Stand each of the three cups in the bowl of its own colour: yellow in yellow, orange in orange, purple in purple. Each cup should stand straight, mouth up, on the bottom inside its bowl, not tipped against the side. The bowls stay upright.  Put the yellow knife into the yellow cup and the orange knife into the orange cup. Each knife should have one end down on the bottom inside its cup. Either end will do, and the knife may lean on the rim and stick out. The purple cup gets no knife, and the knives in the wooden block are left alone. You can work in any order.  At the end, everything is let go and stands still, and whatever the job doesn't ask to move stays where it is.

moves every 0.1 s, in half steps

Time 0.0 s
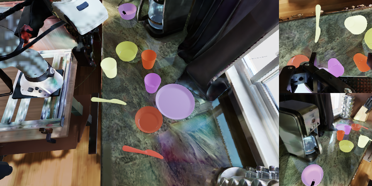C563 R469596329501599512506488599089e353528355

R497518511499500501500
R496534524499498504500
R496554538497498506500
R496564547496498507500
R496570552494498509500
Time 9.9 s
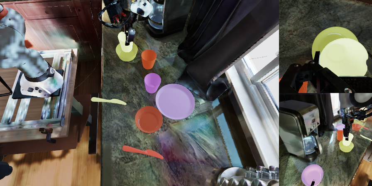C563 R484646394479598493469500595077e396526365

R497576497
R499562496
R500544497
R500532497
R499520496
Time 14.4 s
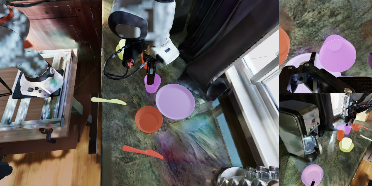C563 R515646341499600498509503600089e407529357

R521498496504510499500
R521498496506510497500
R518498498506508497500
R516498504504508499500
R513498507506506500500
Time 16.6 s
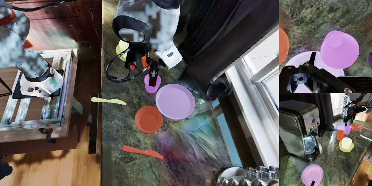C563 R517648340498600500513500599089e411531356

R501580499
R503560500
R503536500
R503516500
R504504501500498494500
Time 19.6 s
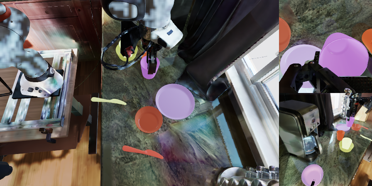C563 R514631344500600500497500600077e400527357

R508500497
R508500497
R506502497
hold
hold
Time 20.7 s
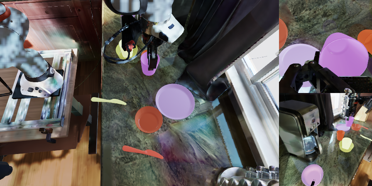C563 R513629349498600499494500600077e399526357

R423474576500474497490
R416486574500474497490
R414492573500472497490
R414496573500472497490
R416496571501470496490
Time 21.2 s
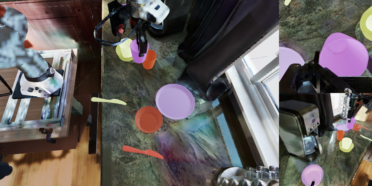C563 R502626363498600499480501598077e388524358

R416496571501470496490
R417498570501470496490
R418498568501472496490
R420498570501472496490
R420498570503472497490
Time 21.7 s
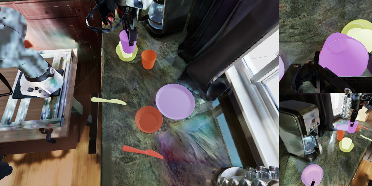C563 R491626375498600498467501594077e378524358

R418498571503472497490
R418498571503472497490
R421498574504472496490
R421498577506472497490
R428498581507474499490
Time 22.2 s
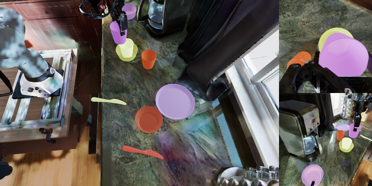C563 R479625390499600497451502587077e370524357

R434500584507474499490
R444500588507474499490
R453502591506474500490
R464502594506476500490
R475502594506476500490
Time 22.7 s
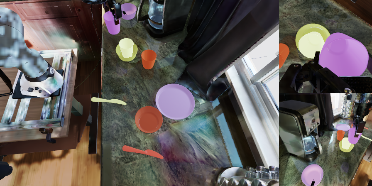C563 R471624407500600497439503579077e367525357

R491500598507478501490
R504502602507478501490
R515504605506480503490
R521506607506480503490
R525508609506482503490
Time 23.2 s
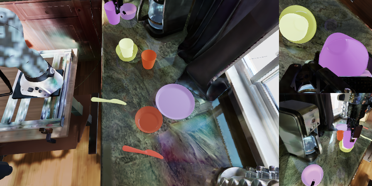C563 R471623423501600497429503571077e374524361

R528508609506482503490
R528508609506488503490
R528506609506492503490
R526506607
R528504606
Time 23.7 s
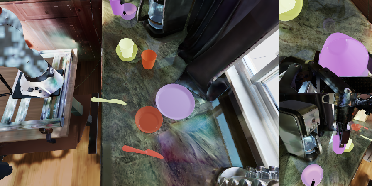C563 R475623441500600499425501566077e385525368

R526504604
R528504603
R526504602
R526502602
R525508600
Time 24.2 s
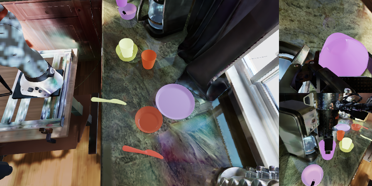C563 R479623459501600500425501566077e397528375

R523512602
R522526597
R522538595
R518552579
R515558562
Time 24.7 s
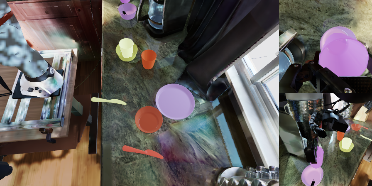C563 R483629474500600499425501566077e408533383

R512554548
R510536535
R509528528
R506524523
R503522520
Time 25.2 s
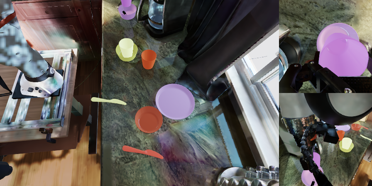C563 R484637477499600498425501566077e413537387

R502522518
R502522518
R500522517
R500522517
R500522514
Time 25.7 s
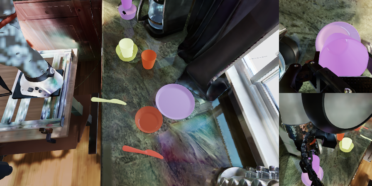C563 R484640478499600498425500566077e414538388

R499516513
R500510511
R499504510
R499502510
R499502510
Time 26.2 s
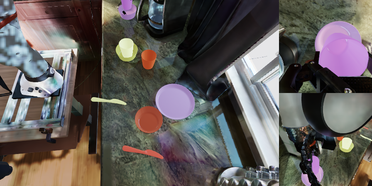C563 R484642479498600498425500566077e415539389

R499502510
R496502507
R494502503
R494502500
R497500497
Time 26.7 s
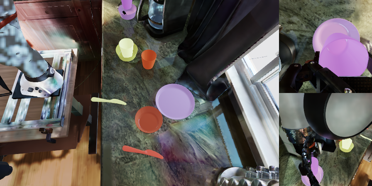C563 R484642480500600500425500566077e415539389

R500498494
R501496496
R501496496
R501496496
R500496497
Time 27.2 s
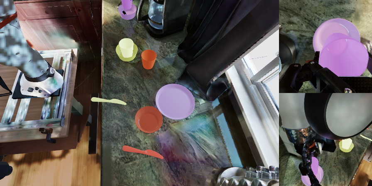C563 R484642480500600500425500566077e415539389

R500496497
R497496497
R497498497
hold
hold
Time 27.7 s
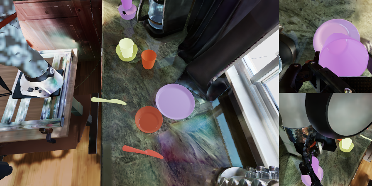C563 R484642480500600500425500566077e415538389

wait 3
R500522503
R500546506
R501566507
R504580510
R507574510
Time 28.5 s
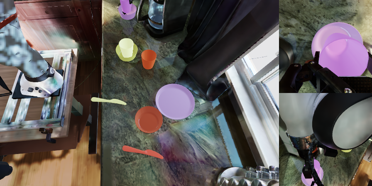C563 R483649479500600500424500565077e416539389

R509564511
R510546510
R511534508
R511522508
R510516507
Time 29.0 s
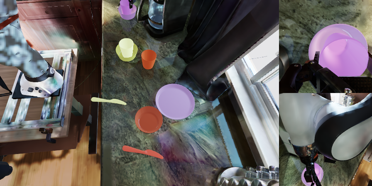C563 R483656480499600500424500565077e418541391

R510514507
R510512507
R511512506499502499514
R511512506499502499512
R510512507500500500512
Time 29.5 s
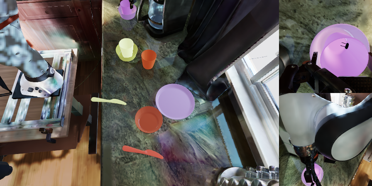C563 R483656479500600500425500566086e418542391

R507508510500500500505
R504504510
R503500508
R503498506
hold
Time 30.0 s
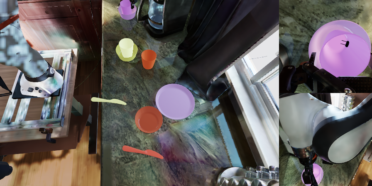C563 R484657481500600500425500566089e419543392

hold
R499500496
R496500496
R496474496
R496448496
R496420496
R491400494
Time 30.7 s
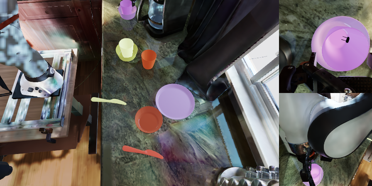C563 R486652481501600499425501566089e418542391

R487376493501508501500
R483360494501514501500
R480350494501520504500
R477346495503524506500
R481352479503528506500
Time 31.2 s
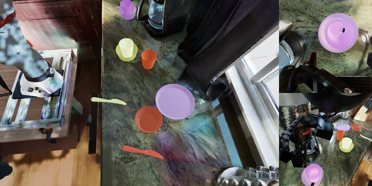C563 R487627480503600498432503573089e412537388

R487362465503530506500
R497398441503528506500
R505430424504526507500
R506458417504524507500
R506486408504524507500
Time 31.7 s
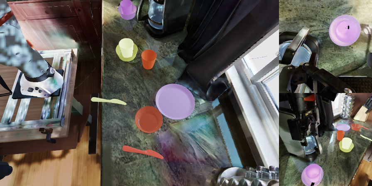C563 R491609470502600498445503583089e407533383

R502504404503524506500
R496514404503522506500
R496518404504522504500
R499518407506524503500
R501518408507524501500
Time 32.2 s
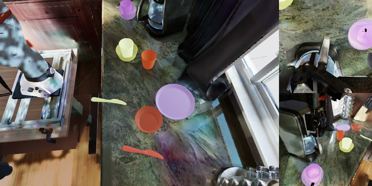C563 R495611454500600496456503590089e404530377

R502518407507524501500
R502520407508522500500
R501520411508522500500
R501520411508522500500
R502520412508522500500
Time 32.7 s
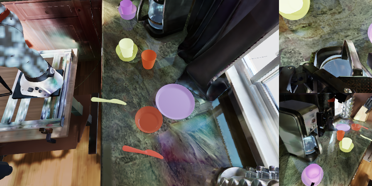C563 R500615436500600496469503595089e401528372

R504518414508520500500
R504520414507520499500
R504520414507520499500
R502520415507518499500
R504520414508516500500
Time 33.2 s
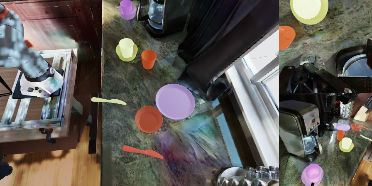C563 R504618419500600496481504598089e399527369

R506518414508512500500
R506518417508510500500
R506518417508504500500
R506520417507500499500
R508520418508498497500
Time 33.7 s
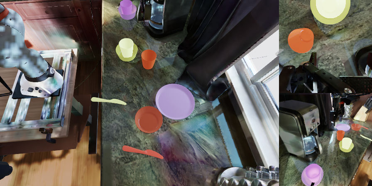C563 R509622400499600496488504599089e399527365

R508524418508498497500
R508526418508498497500
R508528421507496499500
R508542429508496500500
R508556438508496500500
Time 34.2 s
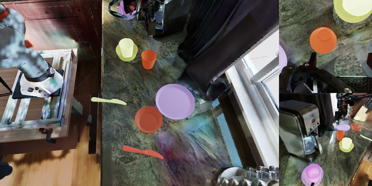C563 R513627383499600496489504599089e400527363

R508566449507496499500
R505556469507498499500
R503554483507498499500
R501548493507498499500
R499546496508496497500
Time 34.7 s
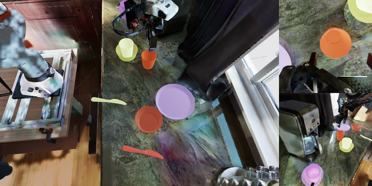C563 R515636377499600496489504599089e403528363

R497542497508496497500
R496536496507498499500
R496530496507498499500
R497528497507498499500
R497526497507498499500
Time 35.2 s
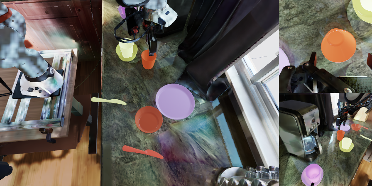C563 R515642376499600496488504599089e406529363

R497526497507498499500
R496524499507498499500
R496520499508498497500
R494514500508498497500
R494510500508498497500
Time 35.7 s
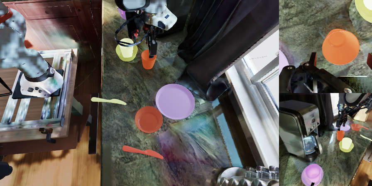C563 R515644375499600496488504599089e407529363

R494506503507498499500
R494506503507498499500
R494506503507498499500
R494504503507500499500
R493502501
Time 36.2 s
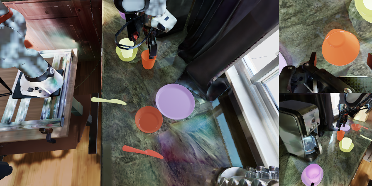C563 R515645375500600499487501599089e407529363

R494500503
R496496504
R496494504
R497494503
R497494500
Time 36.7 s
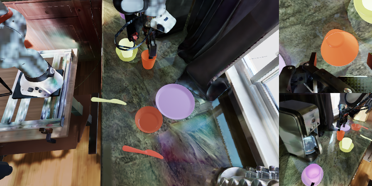C563 R515646376500600500487500599089e407529363

R497498500
hold
hold
hold
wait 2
R500528500
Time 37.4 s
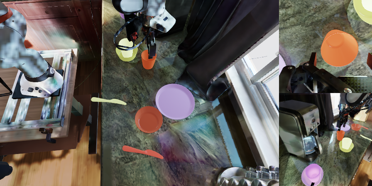C563 R514645376500600500487500599089e407529363

R501556501
R503576500
R507584501
R510564501
R510540501
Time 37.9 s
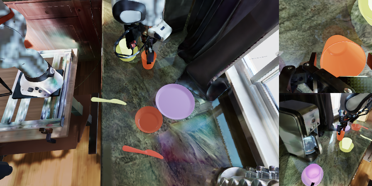C563 R513656376500600500488500599089e410530363

R511520503
R511508503
R510506501
R510506501
R510506501500500500469
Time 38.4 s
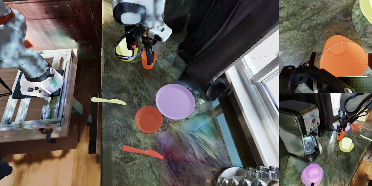C563 R514657376500600500488500599088e411531364

R508506500500500500469
R508506500500500500472
R507502501500500500481
R504504501499500501482
R503504500499500501482
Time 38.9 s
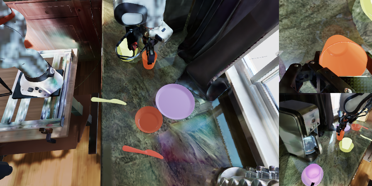C563 R515657376500600500488500599077e412531364

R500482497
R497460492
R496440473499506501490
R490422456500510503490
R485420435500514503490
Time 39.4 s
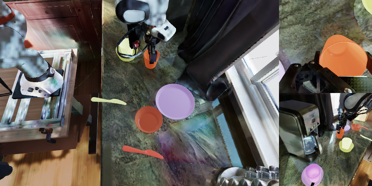C563 R517652373500600500490500599077e411531363

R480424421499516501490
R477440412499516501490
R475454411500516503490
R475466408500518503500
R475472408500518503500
